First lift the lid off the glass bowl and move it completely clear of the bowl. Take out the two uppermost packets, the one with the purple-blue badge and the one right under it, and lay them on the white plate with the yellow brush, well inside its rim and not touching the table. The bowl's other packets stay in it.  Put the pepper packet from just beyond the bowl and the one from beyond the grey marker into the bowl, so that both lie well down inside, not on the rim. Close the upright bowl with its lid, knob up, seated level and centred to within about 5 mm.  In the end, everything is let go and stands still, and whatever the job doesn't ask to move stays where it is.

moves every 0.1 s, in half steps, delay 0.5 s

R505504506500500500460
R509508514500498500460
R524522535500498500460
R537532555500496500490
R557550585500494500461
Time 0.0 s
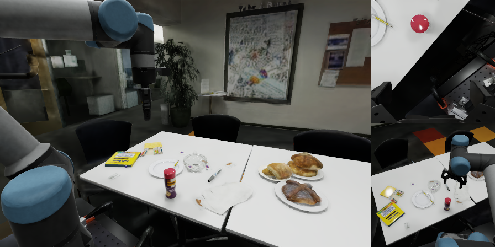C517 R466540404497600500523501403085

R572562608498492499476
R584574628498492499488
R592582638498490499488
R596588646500490497500
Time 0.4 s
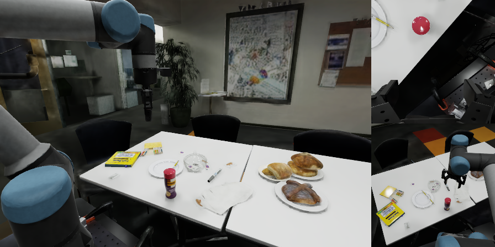C517 R467541406497600501524501403064

R598590650500490497500
R599592651500490497500
R601592653500490500500
R601594653500490500500
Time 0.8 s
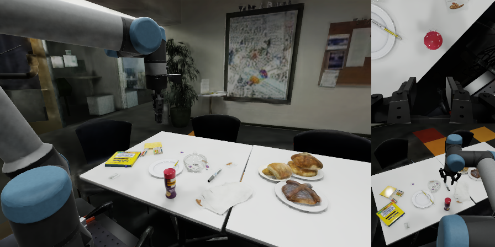C517 R475547418498600500527501404033

R601594653500488500500
R596602649498490499500
R592608644498490499500
R578620620498492499500
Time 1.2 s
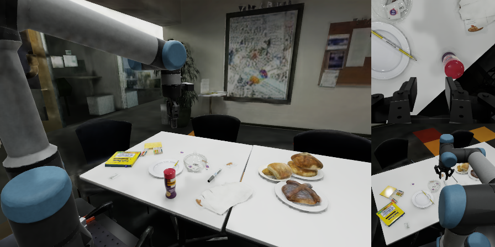C517 R487557435499600500531501405033

R561628598498492499500
R543624569
R528616546
R515592526
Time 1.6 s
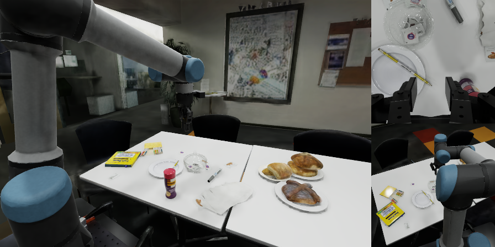C517 R499568453499600500535501406033

R506572515
R502548507
R499534502
R496522499
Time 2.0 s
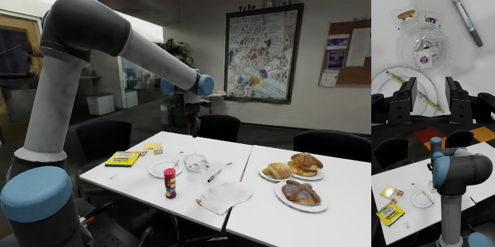C517 R508582466500600500538500407033

R495516496
R495512496
R495510496
R495510496
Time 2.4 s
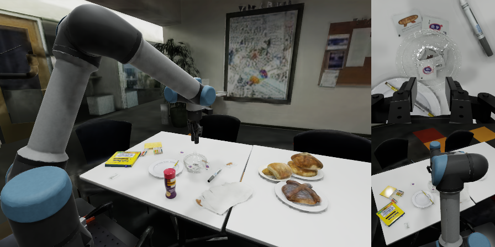C517 R510590469500600500538500408033

R497506498
R496504499
hold
hold
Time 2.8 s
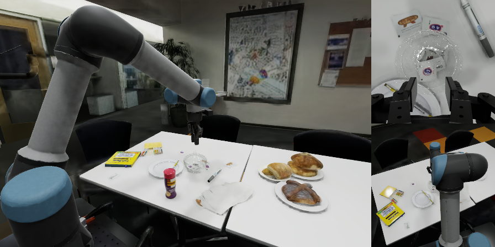C517 R510591469500600500538500408033

hold
hold
hold
R503506502
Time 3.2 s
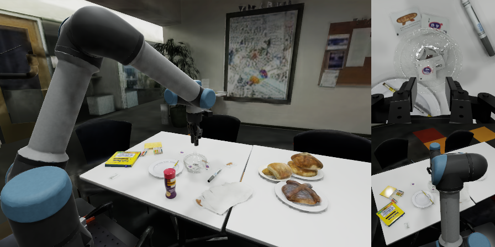C517 R509592468500600499538500408033

R502516507
R503532510
R502548514
R502556511
R501560508
R501554506
R500546503
R499532502
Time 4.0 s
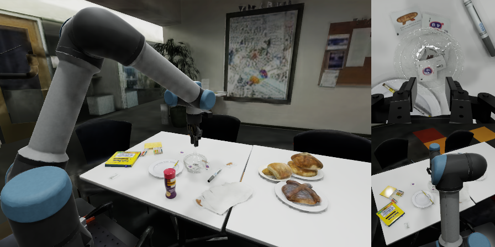C517 R509594469500600499539500408033

R500520500
R500512500
R500506500
R500504500500500500467
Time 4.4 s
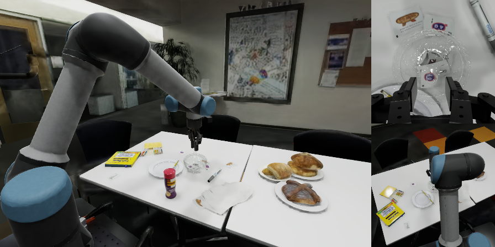C517 R509601470500600499539500408033

R500502500500500500467
R500500500500500500467
hold
R500498500500500500481
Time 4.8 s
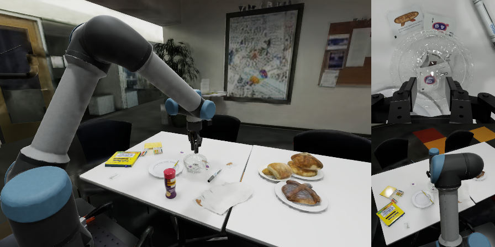C517 R509604470500600499539500408033

R500496500500500500487
R500496500500500500487
R500496500500500500487
hold
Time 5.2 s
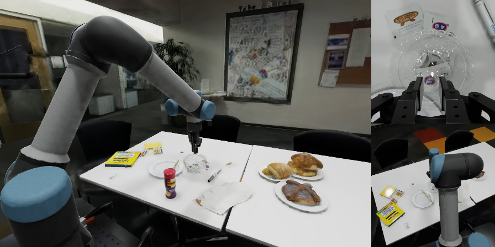C517 R509604470500600499539500408016

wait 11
R500486500
R500474500
R507450508
R514426518
R540428547
R562436574
R590454607
R611472632
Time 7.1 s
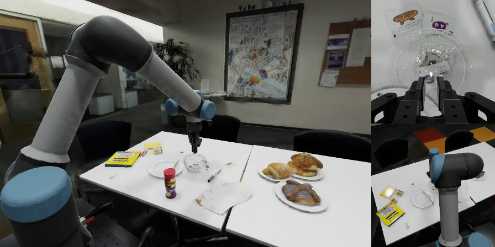C517 R509604470499600499539499408014

R625484650
R633492659
R628502653
R620512644
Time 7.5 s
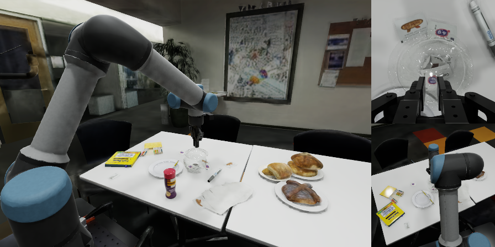C517 R513597474499600499538499408014

R594544615
R571574588
R547596557
R528608533
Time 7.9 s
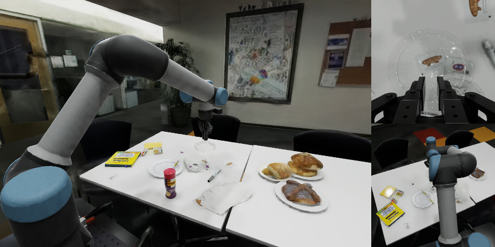C517 R527594491500600499538499408014

R516598519
R507584510
R505564506
R502550504
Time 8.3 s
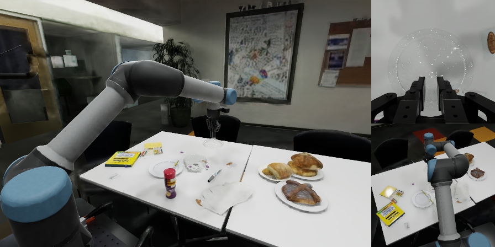C517 R539599506500600499538499408014

R500534503
R500522503
R502514501
R502508501
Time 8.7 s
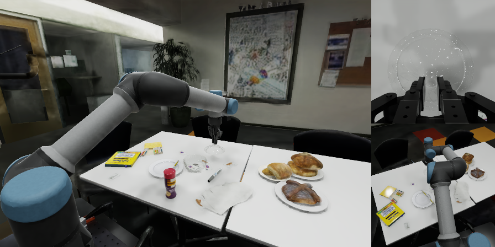C517 R541610508500600499538499408014

R502504501
hold
hold
hold
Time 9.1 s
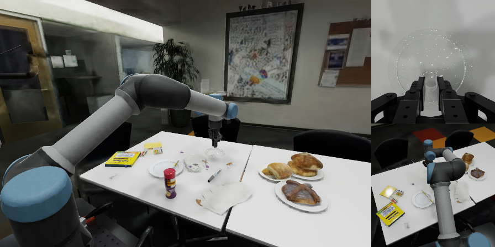C517 R542615509500600499538499408014

hold
hold
hold
R500498500503500500519
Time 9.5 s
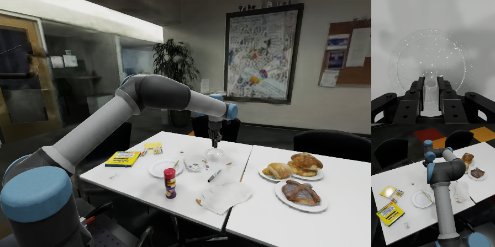C517 R542616509500600499538499408014

R500498500502500501519
R500498500500500500519
R500498500500500500519
R501496498500500500512
hold
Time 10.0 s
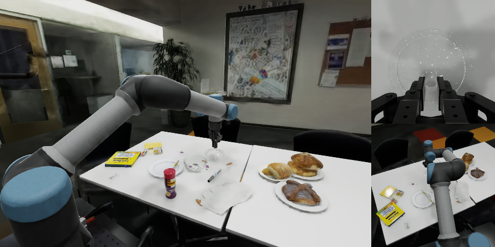C517 R542616509500600499538499408014

hold
hold
hold
hold
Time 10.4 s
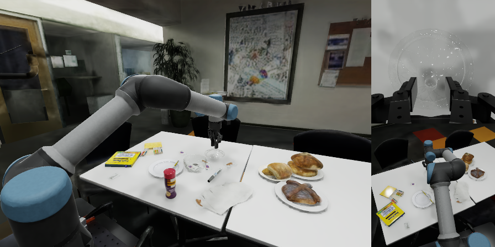C517 R541616509500600500539500408032

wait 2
R498490499
R497480498
R485462484500500500508
R472446471500500500508
R444454441502500501508
R420464413502500501508
R396478385
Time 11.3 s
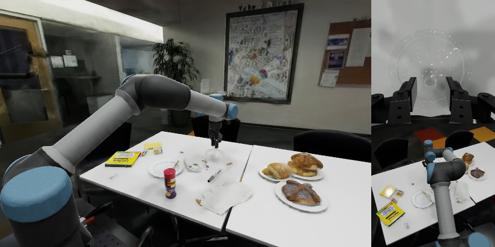C517 R542616509500600500539500408033

R376490365504498501500
R366496352
R359500345
R364508351504498501500
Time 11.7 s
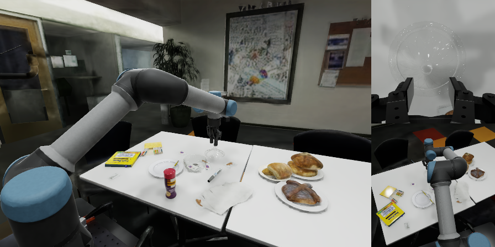C517 R539610506500600500539500408040

R371516362
R395542390
R419564415
R446574445
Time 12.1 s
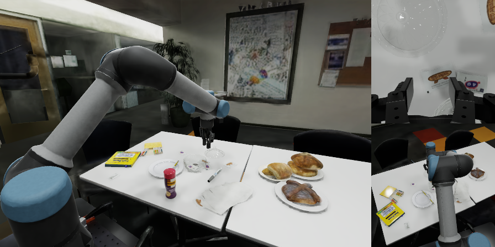C517 R525608491499600501539501408041

R467576468
R482566484
R490558493
R494544498
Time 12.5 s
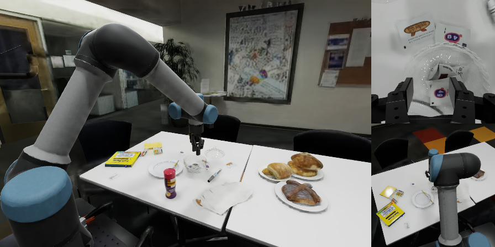C517 R511609476499600502539503408041

R496532499
R496522499
R496518499
R496514499
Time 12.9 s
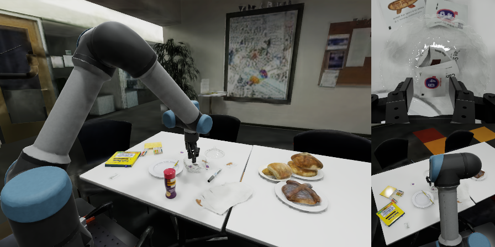C517 R505617469499600503540503408041

R496512499
R497508500
R497504500
hold
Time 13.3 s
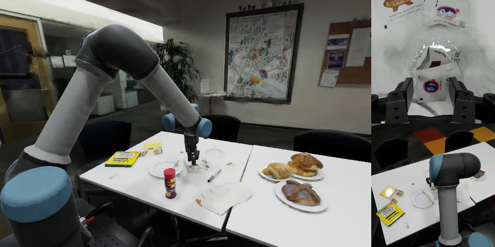C517 R505620469499600503540503408041

hold
hold
hold
R501500498498500499500
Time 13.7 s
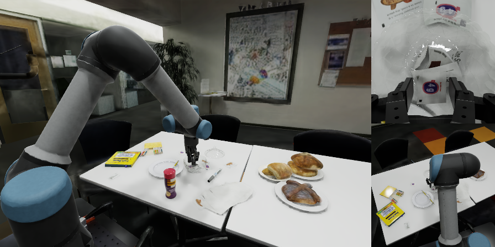C517 R505622469499600503540503408041

R504504495494500498500
R504512495494500498500
R505518496494500498500
R504520498
R504520501
R504514501
R504508501
R504504501
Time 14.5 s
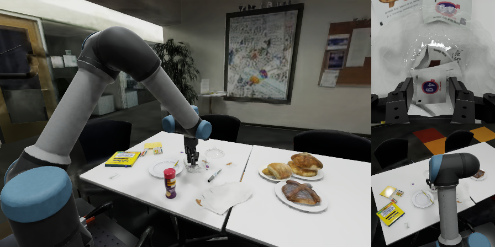C517 R504623469499600501540502408041

R504502501
R503502500500500500484
R503502500500500500484
R503502500500500500484
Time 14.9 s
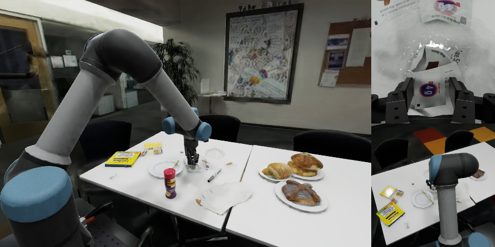C517 R504625468499600500540500408041

hold
R503498500500500500494
R503498500500500500493
R503498500500500500493
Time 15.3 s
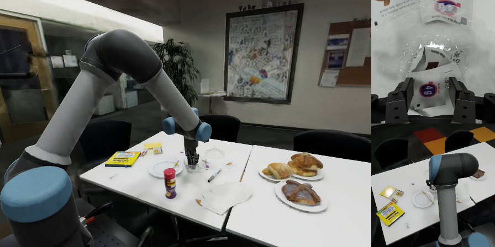C517 R505626468500600500540500408041

hold
hold
hold
hold
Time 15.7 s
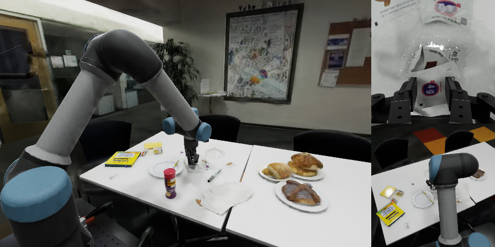C517 R505625469500600500540500408031

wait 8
R506496502
R509496504
R514496508
R519496512
R520490513500500500469
R519484512
R517460508
R512440504
R499412502500496500490
R487390500501492498490
R455398497501480498490
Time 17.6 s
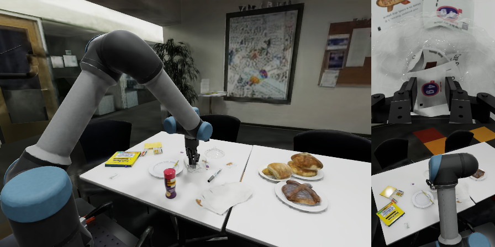C517 R506625470500600500540500408031

R425412494501470498490
R387440491501458498490
R358462486501448498490
R338478484501442498490
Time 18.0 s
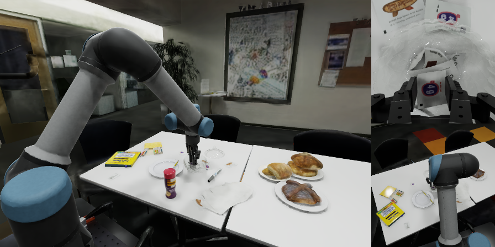C517 R507621470499600500540500408031

R328486484501438498490
R339508485501442498490
R354528486501448498490
R391560489501460498490
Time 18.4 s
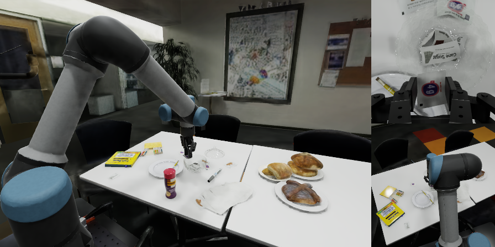C517 R500610470499600500548500412031

R422584491501472498490
R454588495501482498490
R474588495500490500490
R487572498
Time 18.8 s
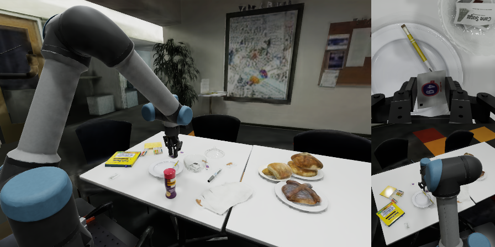C517 R478609468499600500569500428031

R494558498
R498538499
R500524500
R500514500
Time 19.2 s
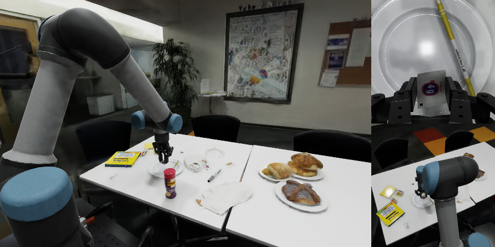C517 R467617467500600500578500438031

R500506500
hold
hold
hold
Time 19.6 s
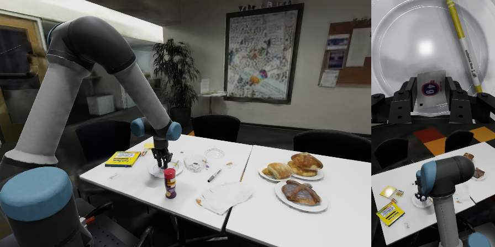C517 R466624467500600500579500439031

R500502500500500500514
R500500500500500500508
R500500500500500500508
R500500500500500500508
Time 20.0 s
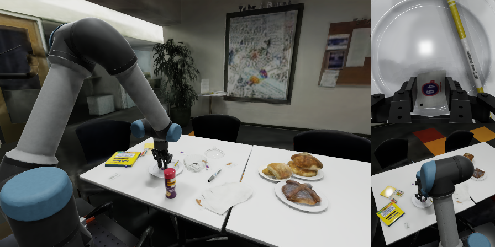C517 R466626467500600500579500439031

hold
hold
hold
hold
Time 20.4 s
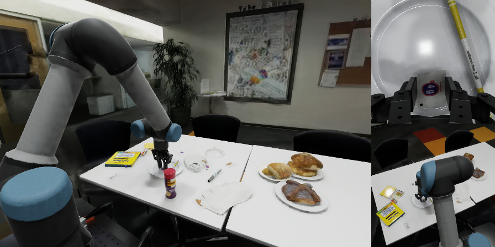C517 R466626467500600500579500439033

hold
hold
hold
hold
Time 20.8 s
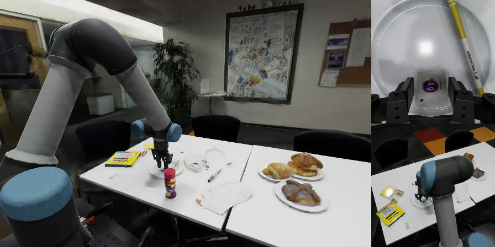C517 R466626467500600500579500439039

R500490500
R500478500
R501446498
R503416500
R515396504501488498506
R526386505501478498506
R555404506501454498506
R580426507501434498506
R604450508501414498493
R618468508501400498492
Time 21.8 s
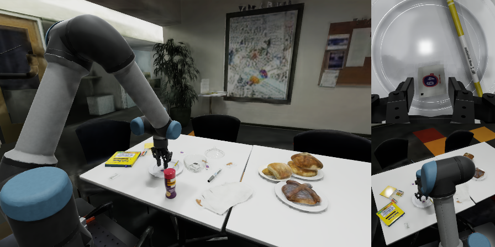C517 R466623466499600500579500439039

R630480510501390498492
R636488509501386498490
R637492507500382500500
R640496507500382500500
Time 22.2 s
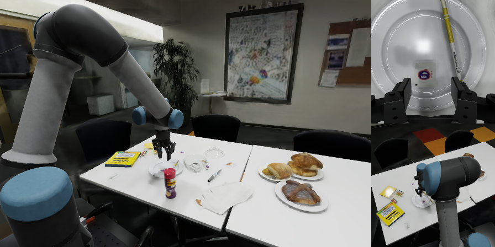C517 R471611467499600499588500453045

R631504505500390500500
R624512505500398500500
R599536504500418500500
R578558503500436500500
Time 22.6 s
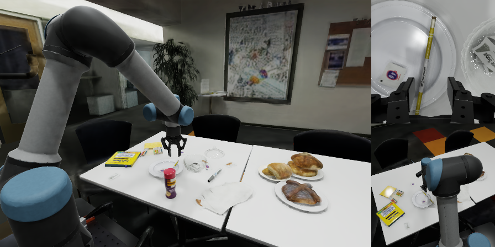C517 R485608468500600500600500495037

R553568502500458500500
R534572501501476498500
R522562501501488498500
R514550501501494498500
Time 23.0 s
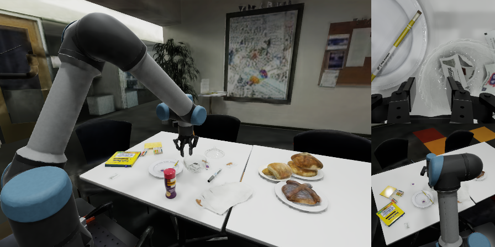C517 R500609469500600500591500541035

R508534499
R507522498
R504512498
R504506498
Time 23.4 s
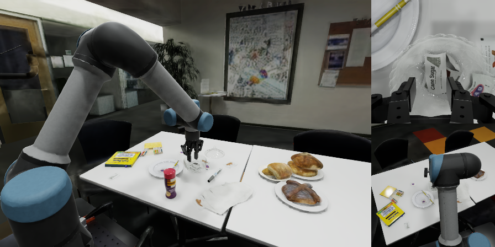C517 R506616469499600500581501559035

R504504498
R504502498
R504500498
hold
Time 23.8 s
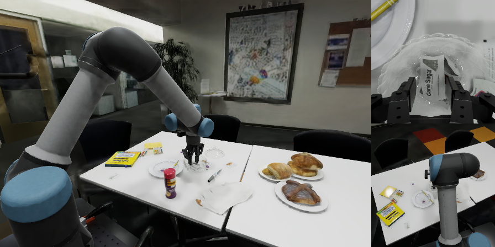C517 R508621469500600500579500561035

hold
hold
hold
hold
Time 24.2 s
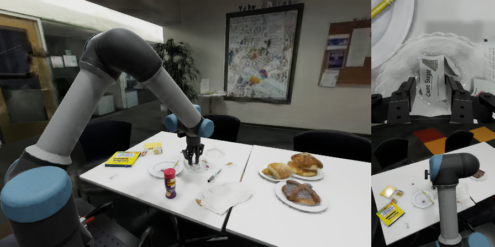C517 R508622469500600500579500561035

R500504500500496500500
R500510500500492500500
R500518500500492500500
R500526500500494500500
R500528500
R500528500
R500522497
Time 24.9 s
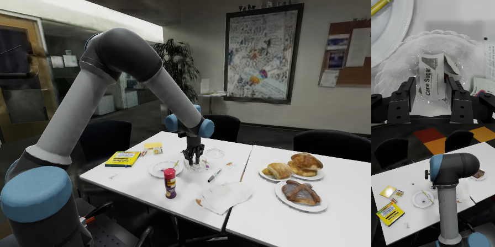C517 R508622469500600500579500561035

R500514497
R498510499
R498506499
R498504499500500500486
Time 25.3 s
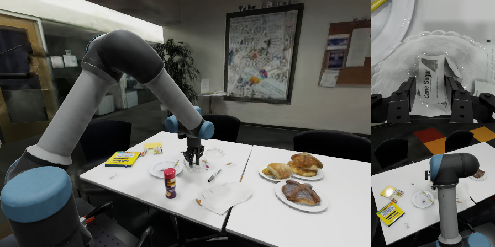C517 R508624469500600500577500563035

R498504499500500500486
R498504499500500500486
hold
R498504499499500502492
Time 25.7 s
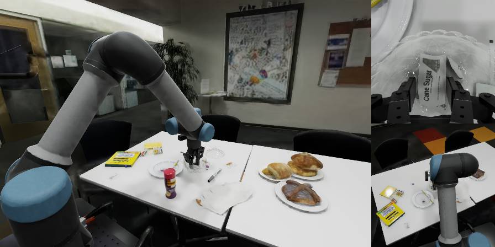C517 R508626469500600500577500564035

R498502499499500502492
R498502499499500502492
hold
hold
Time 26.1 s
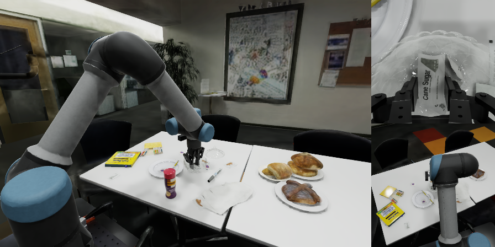C517 R509626469500600500577499564029

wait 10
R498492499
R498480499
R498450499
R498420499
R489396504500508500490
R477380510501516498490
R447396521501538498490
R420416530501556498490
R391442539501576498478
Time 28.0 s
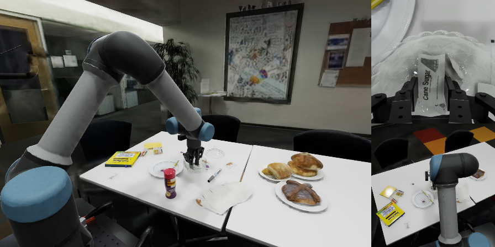C517 R508625468500600500577501564029

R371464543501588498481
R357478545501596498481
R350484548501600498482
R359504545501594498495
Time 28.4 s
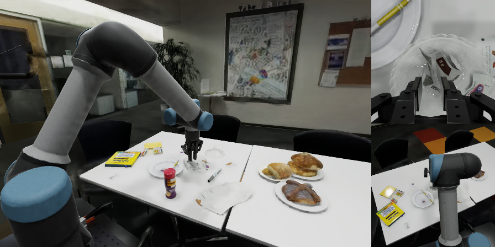C517 R505614469499600499581501558020

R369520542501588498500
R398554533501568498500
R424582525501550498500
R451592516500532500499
